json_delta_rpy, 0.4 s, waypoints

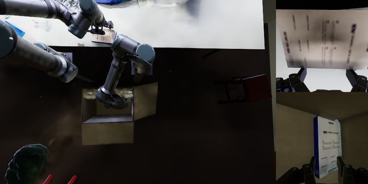R -285 -140 46, 24 -65 -72, -2 -74 67, 52. L 254 -20 797, 21 -2 -98, 8 100 0, 88. Camera -246 -202 1634, 4 -7 -100, -1 -100 7

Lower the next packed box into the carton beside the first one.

{"right": {"position": {"x": 22.8, "y": 1.6, "z": -0.5}, "rotation": {"roll": 0.0, "pitch": -2.0, "yaw": 1.8}, "grip": 0.60}, "left": {"position": {"x": -13.4, "y": 6.9, "z": 1.9}, "rotation": {"roll": -0.1, "pitch": 0.2, "yaw": 5.5}}}
